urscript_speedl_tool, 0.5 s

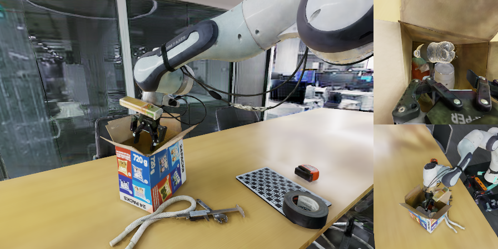R -166 274 639, -28 96 -3, -87 -24 43, 72. Camera 489, -1 29 96, 100 2 0

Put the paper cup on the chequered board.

speedl(in_tool([-0.012, -0.004, 0.090, 0.00, -0.02, -0.02]), a=5)
rq_move(47)
